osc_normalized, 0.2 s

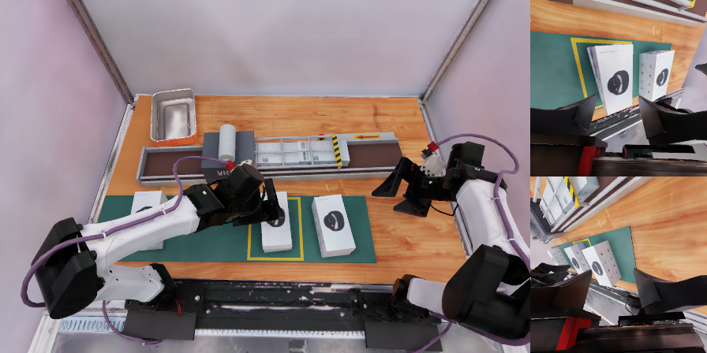R 254 -280 130, 42 48 -77, -18 -79 -59, 85. L 202 44 113, 44 -43 -79, 1 -88 48, 85. Camera -111 20 855, 50 4 -86, 5 -100 -2

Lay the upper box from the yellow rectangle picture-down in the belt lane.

[0.011, -0.014, 0.022, 0.021, -0.018, -0.026, -1.00, -0.001, 0.001, -0.003, 0.007, 0.003, 0.003, -0.99]
